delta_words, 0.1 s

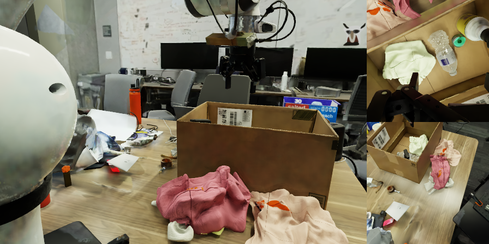R 178 109 761, 3 99 10, -70 -5 72, 87. Camera 469, 0 27 96, 100 0 0

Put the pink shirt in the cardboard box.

R left 91 down 30 near 113 tipnear 5 cw 18 tipleft 3 open 1
